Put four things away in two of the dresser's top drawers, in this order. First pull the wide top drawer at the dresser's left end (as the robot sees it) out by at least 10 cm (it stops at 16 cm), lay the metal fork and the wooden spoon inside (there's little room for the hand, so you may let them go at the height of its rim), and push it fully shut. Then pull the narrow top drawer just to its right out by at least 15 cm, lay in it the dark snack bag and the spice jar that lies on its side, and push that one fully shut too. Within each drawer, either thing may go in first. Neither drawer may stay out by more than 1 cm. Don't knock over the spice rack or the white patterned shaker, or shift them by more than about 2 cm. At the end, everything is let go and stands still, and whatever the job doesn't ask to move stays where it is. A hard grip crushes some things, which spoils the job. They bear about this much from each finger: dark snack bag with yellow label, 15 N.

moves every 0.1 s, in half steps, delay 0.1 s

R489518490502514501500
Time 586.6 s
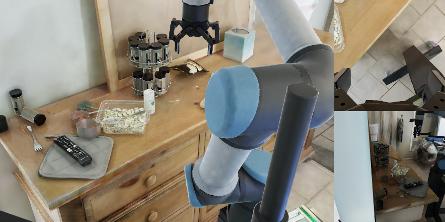C535 R522621494500600503599501484085

R478536481504528502500
R457570460505554503500
R445588447505570503500
R436606438507582503500
R436606438507582503500
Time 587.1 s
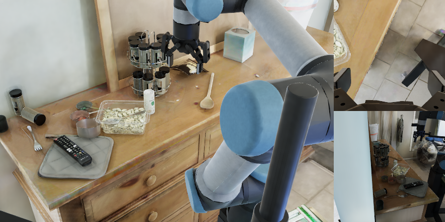C535 R514633488499600507587504450085

R437608437507582503500
R439606437507582503500
R441608438509582504500
R443610439511582505500
R449614440516580508500
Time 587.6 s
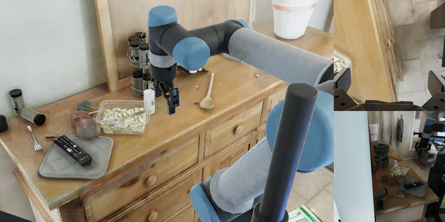C535 R499656474502599514538512408085

R457618442524576509500
R468620442535572510500
R476622444541570511500
R485622448548566510500
R490620451553562510500
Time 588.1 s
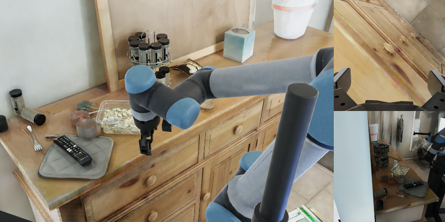C535 R490682462507593536479537409085

R494620462555552506500
R495622473555546506500
R495622497549532499500
R494620513545524495500
R493614539537508487500
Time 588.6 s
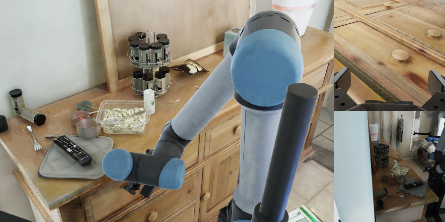C535 R487709457522572566448566446085

R488610552535500483500
R488604563529492481500
R487602565527492480500
R492582554521492484500
R494562541515494487500
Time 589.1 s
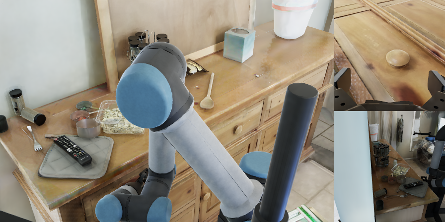C535 R483733469528550582457583464085

R499528520508498493500
R503512508
R504500500
hold
hold
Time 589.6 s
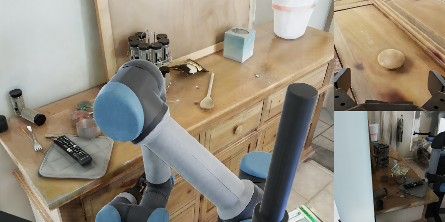C535 R483738473528544585461587468085

R509512518498500499488
R517524535498500499488
R525536554498500499476
R527538559501500498486
R524536560501500498488
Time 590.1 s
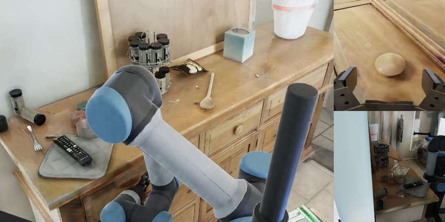C535 R485742479528544585461586468066

R521532554
R515522538
R510516525
R504508511
R503506504
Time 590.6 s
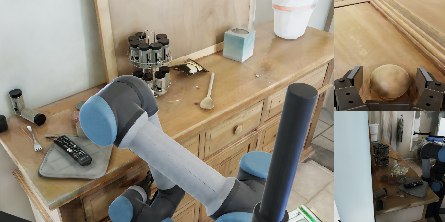C535 R489748489528544585462587468060

hold
hold
R502502501498500499489
R502502501498500499489
R502502501498500499490
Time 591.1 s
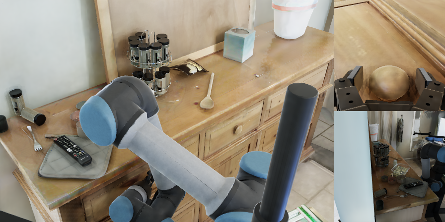C535 R489748489529544585462587468054

R501500498
hold
hold
hold
hold
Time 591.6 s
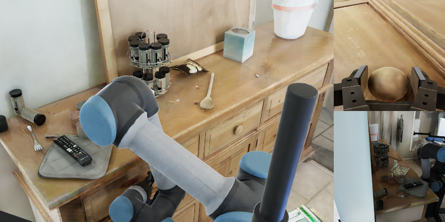C535 R489748489529544585462587467049

hold
hold
R500498500500500500494
R500498500500500500494
R500500500500500500495
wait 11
R500500500500500500506
R500500500500500500506
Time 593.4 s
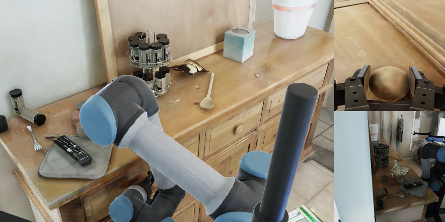C535 R489748489529544585462587467043

R500500500500500500506
R499502502
R499502502
R500500500
hold
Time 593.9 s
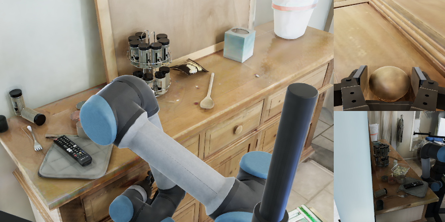C535 R489748489529544585462587467050

hold
hold
hold
R500500500502500501493
R500500500502500501493
R500500500500500500494
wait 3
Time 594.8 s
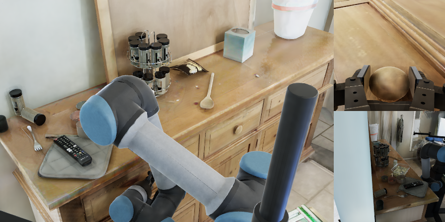C535 R489748489529544585462587468043

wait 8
R506500492
R513500482
R528500465
R540500453
R552500438
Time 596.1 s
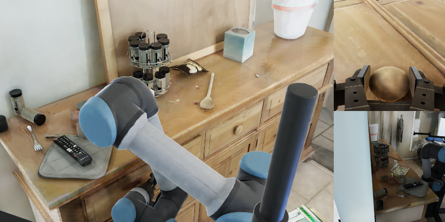C535 R492748485529544585462587468043

R557500432
R561500427
R561500427
R561500427
R561500429
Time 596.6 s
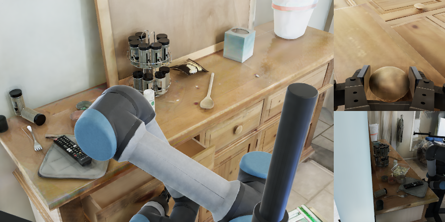C535 R505748470529545585462586468043

R548500441
R538500454
R520500476
R510500489
hold
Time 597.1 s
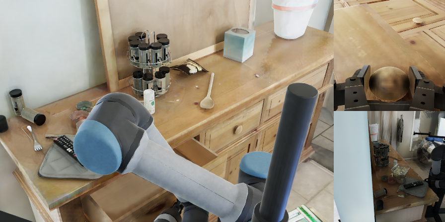C535 R514748460529544585462587468043

hold
R501500498500500500521
R501500498500500500521
R495490478500500500520
R491480458500500500508
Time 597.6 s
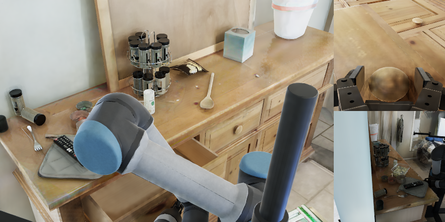C535 R514748459529544585462587468060

R478460439496502505500
R469448434490504506500
R451430441480508515500
R440420454471512519500
R429406459464516525500
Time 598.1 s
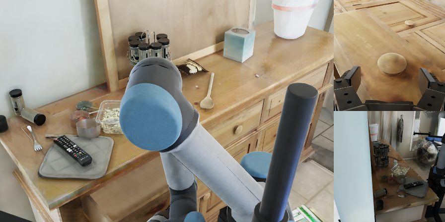C535 R509739447529550581459583463064

R422398458459516525500
R414390463458516527500
R407390471456516528500
R397392488457516526473
R391396501457516524473
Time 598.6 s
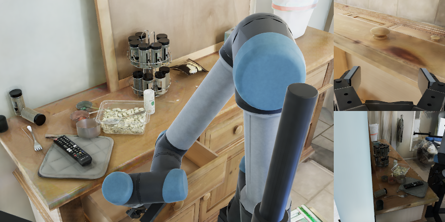C535 R490714438525581554437555445063

R387400519460514523475
R386404525462512524489
R385406531463510522500
R383408531463510522500
R381414540466512519500
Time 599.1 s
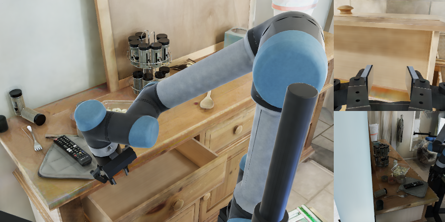C535 R464693441512597523424524439037

R379422544469512518500
R377438557476510513500
R377448563481508511500
R375468575488506506500
R376476583494506504500
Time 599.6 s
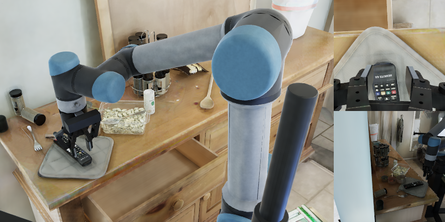C535 R436677452501600502418502443037

R376488587497506501500
R380492589500506500500
R380496589500506500500
R379496591
R384496589500506500500
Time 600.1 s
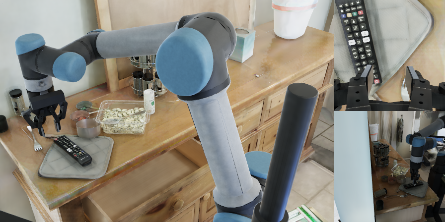C535 R408674471500600500416500446037

R388496586500506500500
R414498568
R436498551
R472502526
R489502514
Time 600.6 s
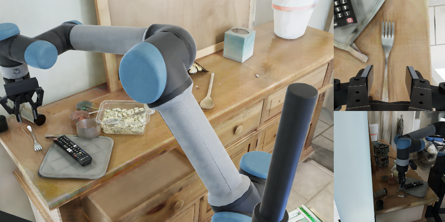C535 R388673486500600500414500448037

R500504504
R500502504
R500502504
R500502504
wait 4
R497522510500502500500
R495544520
R492578531
R492596536499502497500
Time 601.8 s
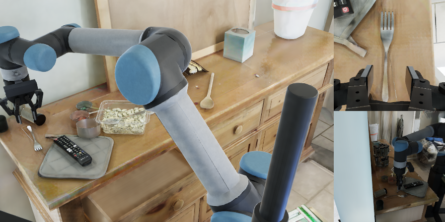C535 R386678489499600500414500449037

R495600524
R499588511
R502562501
R503544499
R503522499
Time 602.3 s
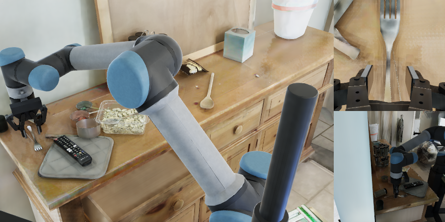C535 R385696493500600500413500450037

R503512499
R503504499
R503504499
R503504499
hold
hold
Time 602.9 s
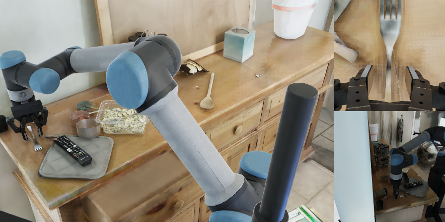C535 R385698493501600500413500450037

hold
R500500500500500500463
R500498500500500500463
R500500500500500500464
R500500500500500500479
R500500500500500500490
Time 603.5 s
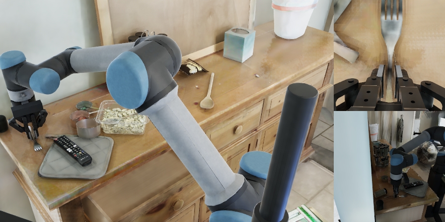C535 R385698493501600500413500450010

R500498500500500500490
R500476500500500500490
R500452500
R510418494501504503490
R520398490501510503490
R553412472502524505490
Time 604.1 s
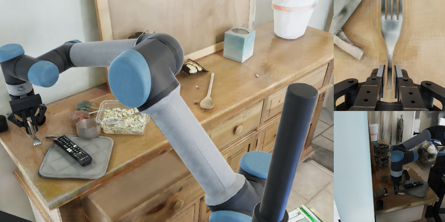C535 R386690492501600499413500451010

R579440460501536507490
R608472445502548510490
R619484442504554511490
R626496436504558511490
R626494436503558512490
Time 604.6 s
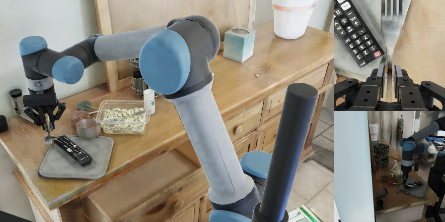C535 R408682482496600501402496482010

R626496436503558512490
R626496436503558512490
R627498434502558510490
R625498438502556510490
R628500437502556510490
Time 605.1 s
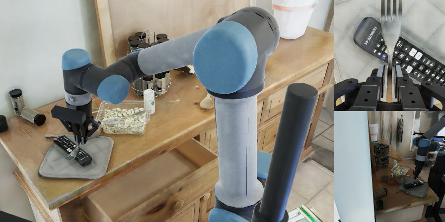C535 R437683467490599506404489527011

R628500437504558511490
R627502439504558511490
R627506439504556511490
R611532453506546514490
R595554468510538516490
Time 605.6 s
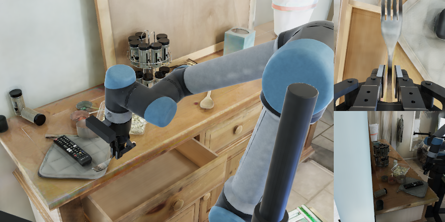C535 R467685453487598514427481565011

R567590494514522518490
R548608510516512517490
R526616519515502514490
R517612519514502511490
R503604517509500509490
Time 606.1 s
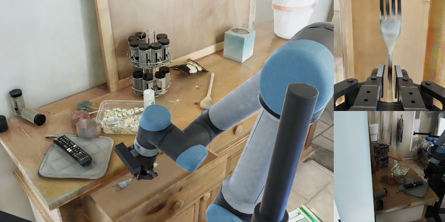C535 R480707453478594527440465572011

R495600515508500506490
R489580513
R493566510
R496532505
R496514503
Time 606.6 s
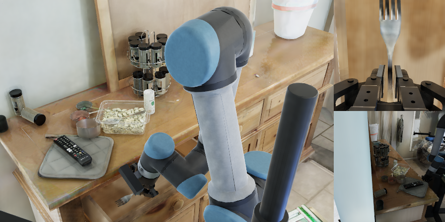C535 R479726456475592531441460570011

R497496501
R497498501
R496498500
R496498500
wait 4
R500498500501500503520
R500498500501500503520
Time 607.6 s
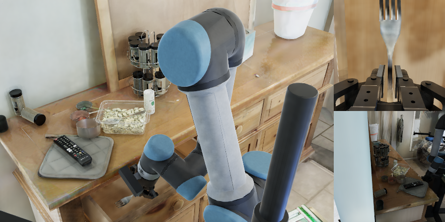C535 R479727456475592531441460570011

R500500500500500500520
R500502500500500500511
R504478495
R508454493
R513424491498500499500
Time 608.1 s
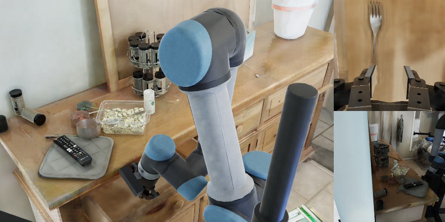C535 R479725455474591531441459570031

R516412490
R524400505494500495500
R529398518491500491500
R536394540486500489500
R540390546484500488500
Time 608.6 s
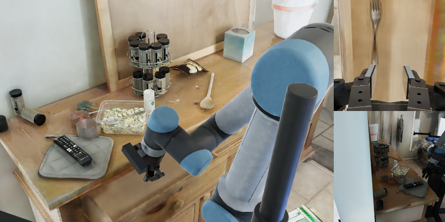C535 R484704456478594526439466572031

R551392564483496485507
R558394574483494485507
R567414592485486486506
R571430601488482488500
R578454611492476489500
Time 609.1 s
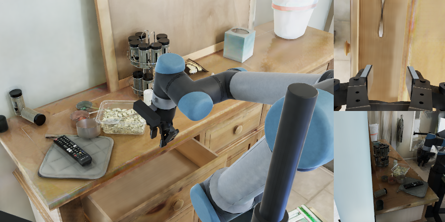C535 R495683470487598513434482573038

R580464616494476490500
R579472618493474492500
R579472618495474493500
R579476618495472493500
R580476620495472491500
